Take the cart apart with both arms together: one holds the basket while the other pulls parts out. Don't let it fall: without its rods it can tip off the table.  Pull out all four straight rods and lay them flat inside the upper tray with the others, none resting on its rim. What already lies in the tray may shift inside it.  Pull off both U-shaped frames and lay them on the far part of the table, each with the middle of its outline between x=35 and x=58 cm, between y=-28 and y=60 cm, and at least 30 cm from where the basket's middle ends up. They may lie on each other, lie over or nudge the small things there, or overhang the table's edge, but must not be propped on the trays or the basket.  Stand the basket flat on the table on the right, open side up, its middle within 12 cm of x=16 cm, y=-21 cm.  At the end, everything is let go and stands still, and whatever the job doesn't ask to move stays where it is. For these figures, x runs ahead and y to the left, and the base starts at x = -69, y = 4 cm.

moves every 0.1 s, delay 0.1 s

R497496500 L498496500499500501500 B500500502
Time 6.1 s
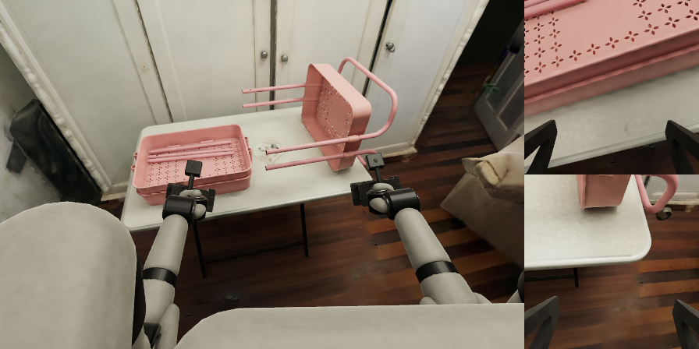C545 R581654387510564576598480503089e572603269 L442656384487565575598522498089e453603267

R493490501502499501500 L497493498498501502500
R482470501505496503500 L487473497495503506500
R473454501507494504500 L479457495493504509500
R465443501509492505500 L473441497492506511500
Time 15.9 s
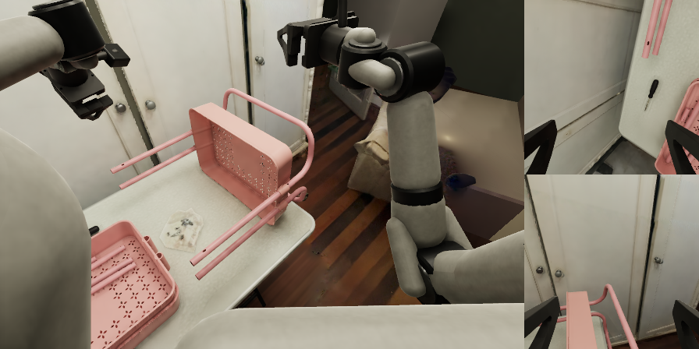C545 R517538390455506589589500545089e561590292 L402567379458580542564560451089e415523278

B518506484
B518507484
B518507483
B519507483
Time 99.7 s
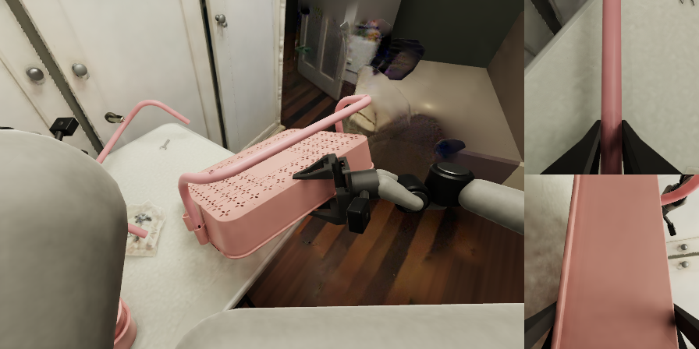C545 R514601334404526507477408533074e613567271 L387621372504580559600496499016e410545270

L500527500
L504527501
L501519500
L500511499
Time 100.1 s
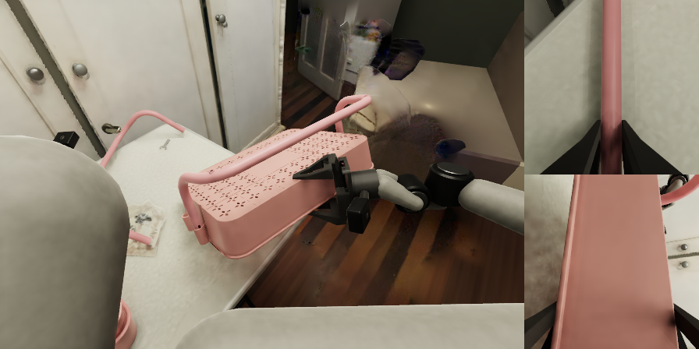C545 R514601334404526507477408533074e613567271 L383631370501581559600496503016e411550271

L500504501501500500520
L500502501501500500520
L500503500500500500518
L501505499
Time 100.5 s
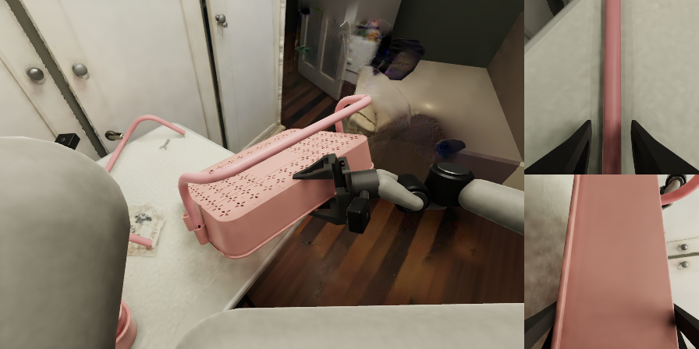C545 R514601334404526507477408533074e613567271 L383631371501580560600496503033e411551272

L501505499
L501504499
L500504498
L500503499
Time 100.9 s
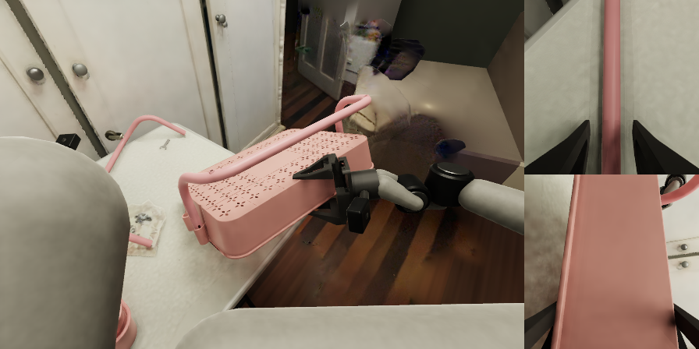C545 R514601334404526507477408533074e613567271 L383632371501580560600496503034e411551272

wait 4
L500496498
L500491496
L499471487
L495454480
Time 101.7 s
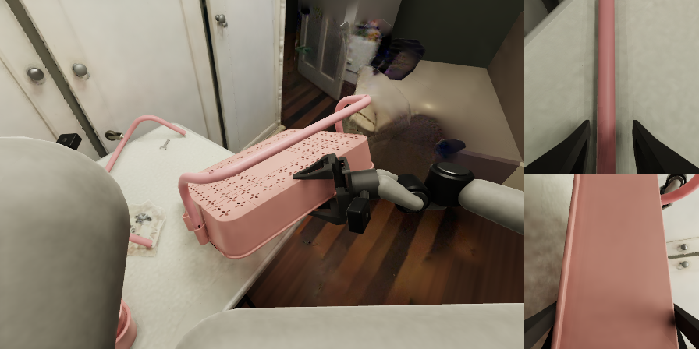C545 R514601334404526507477408533074e613567271 L385630370504580560600494502034e411549270

L494443479500499502500
L497442480500500501500
L522454484498505497505
L539464488496508494505
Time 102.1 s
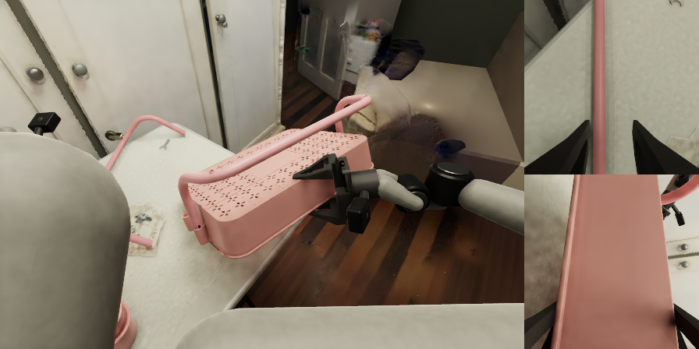C545 R514601334404526507477408533074e613567271 L387611363505580559600493500035e408533262

L556467492495511491505
L561467493495512491500
L560465493496512491500
L561465493496512491500
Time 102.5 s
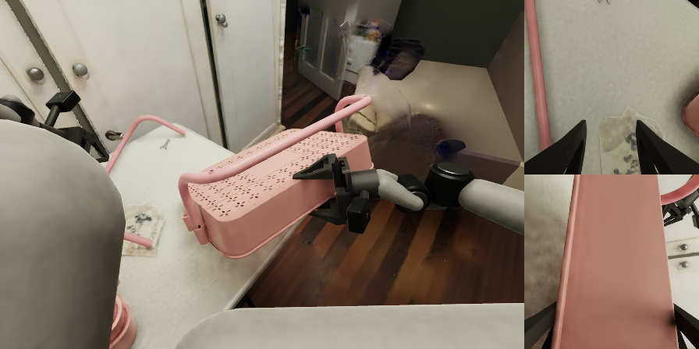C545 R514601334404526507477408533074e613567271 L410598360524582551597481486040e409525259

L561466492495513491505
L563465494496513490505
L566467495496513489505
L566470492495513489500
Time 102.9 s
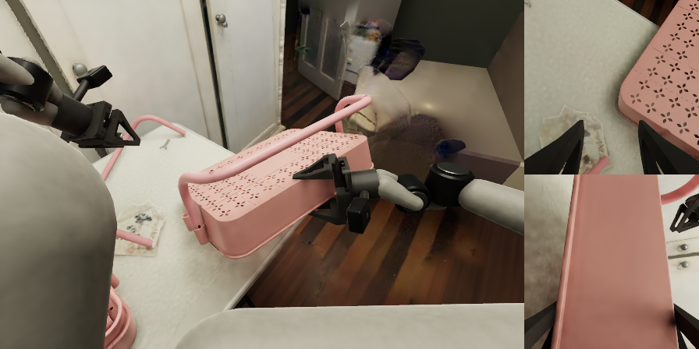C545 R514601334404526507477408533074e613567271 L433586357542581540590468472044e410522259

L564474487496513490500
L562477483496514490500
L559481479495514490500
L559483478495513490500
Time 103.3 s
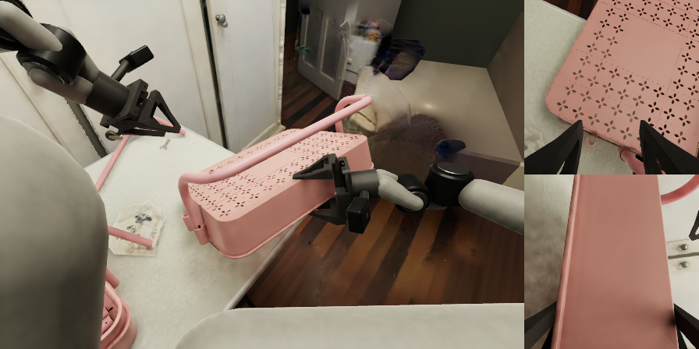C545 R514601334404526507477408533074e613567271 L458576352559577526579454459046e411523263

L560482477496513490500
L558484477495513491500e503513517
L557485477495513491500e505515521
L558484478495513490500
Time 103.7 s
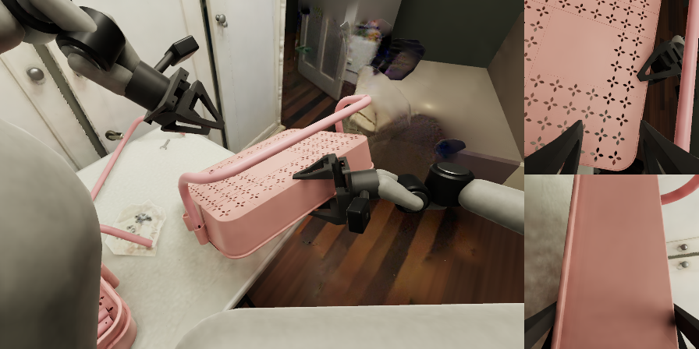C545 R514601334404526507477408533074e613567271 L478570345571570512565442451046e412525268

L553488477495513492500
L549486480496512492500
L533489487498508495500
L519495491498504498500
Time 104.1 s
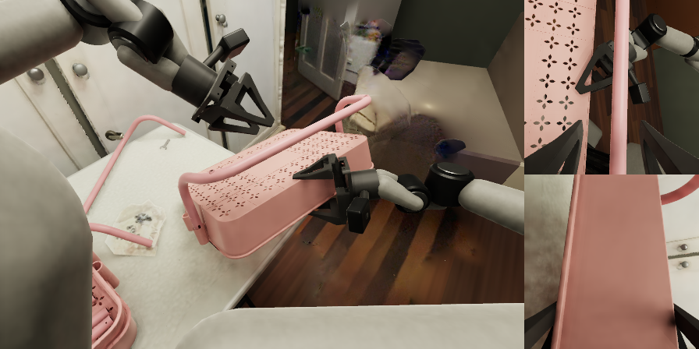C545 R514601334404526507477408533074e613567271 L501564337581559494546431445046e415530277

L506499497
hold
hold
hold
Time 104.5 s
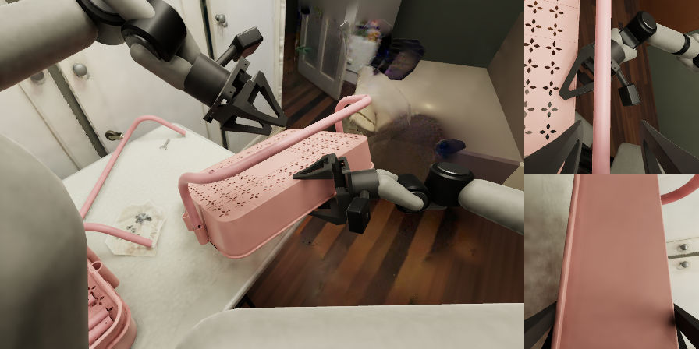C545 R514601334404526507477408533074e613567271 L504563335581558491544430444046e416530279

hold
hold
hold
L502503503
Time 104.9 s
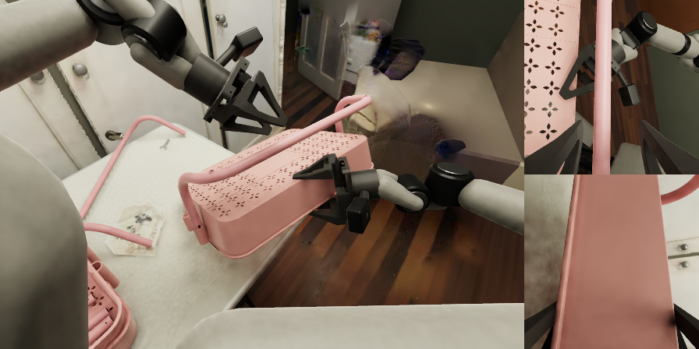C545 R514601334404526507477408533074e613567271 L504563335581558491544430445046e416530279

L503506507
L509510505
L513513502
L518515499
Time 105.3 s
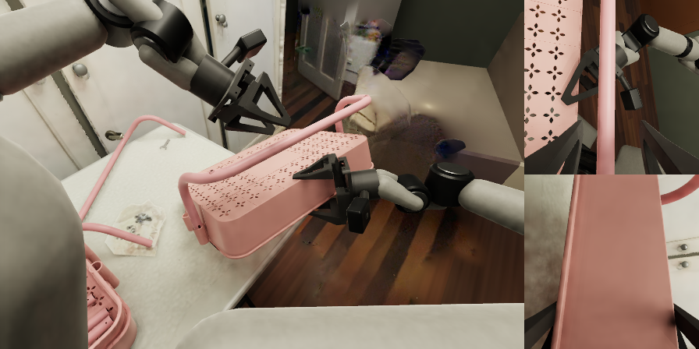C545 R514601334404526507477408533074e613567271 L506565337581558491545429445046e418532281

L520515499
L515511498
L510506498
L504502500501500499460e501496500
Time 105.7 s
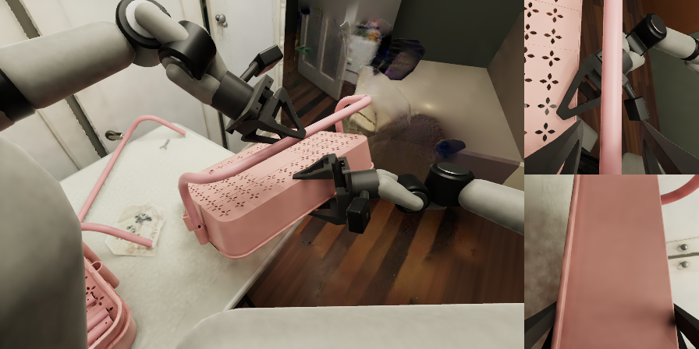C545 R514601334404526507477408533074e613567271 L512570337581558491545430445046e420534284

L503501499501500499460e501496499
L500499500501501500467
L499497502501500500484
L500497502501500500484
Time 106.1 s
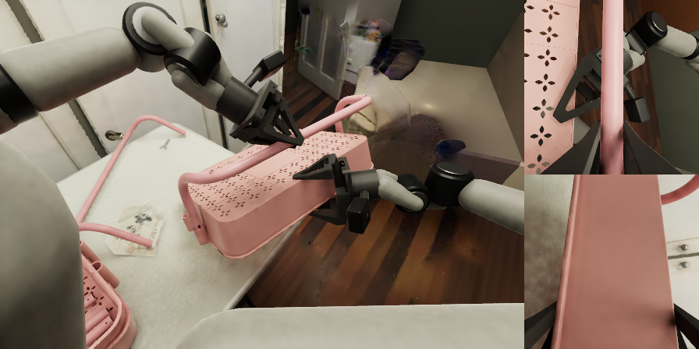C545 R514601334404526507477408533074e613567271 L513571336581558490544429445016e420534284

L499497502501500500484
L499498502
L499498502
L500498501
hold
L500502499
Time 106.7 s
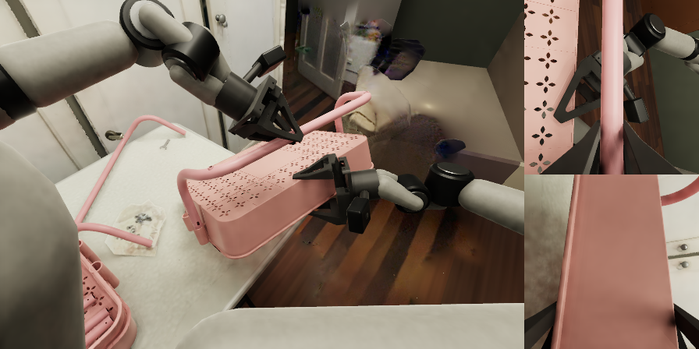C545 R514601334404526507477408533074e613567271 L513570337581558491544430444016e420533284

L500503499
L500503499
L501502499
L501502500
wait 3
L499498501
L499495502
L497491503
L496486505
L496482507
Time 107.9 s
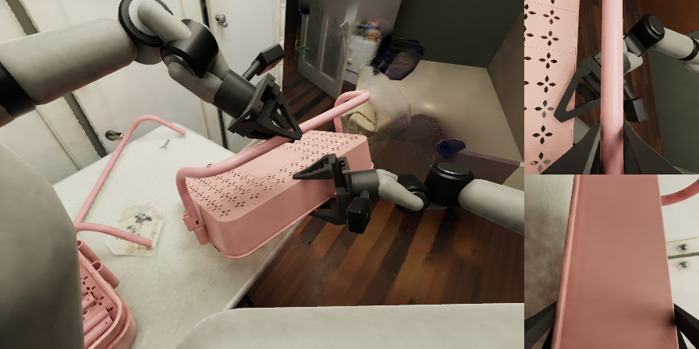C545 R514601334404526507477408533074e613567271 L512569337581558490544429445016e420533284

L496481507
L494473509
L492464511e507477500
L492457512e509473501
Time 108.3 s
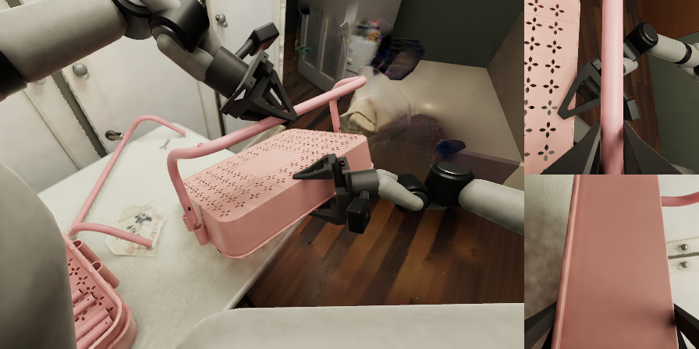C545 R514601334404526507477408533074e613567271 L510563340580559491545429445016e421530285

L493457510
L497471506
L500482502
L502493498e503491498
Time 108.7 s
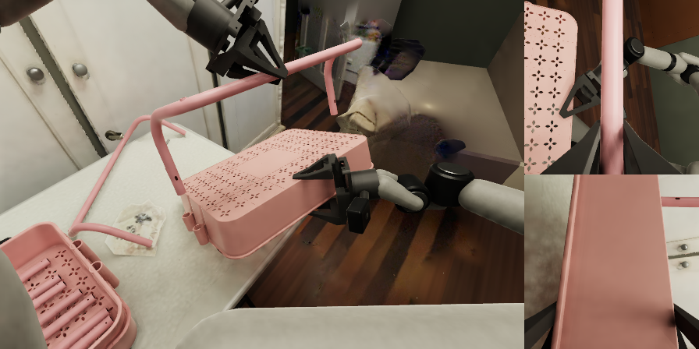C545 R514601334404527507477408533074e613567271 L506548346581559493546430445016e425522286

L502495498e502492497
L501497499
L500498500
hold
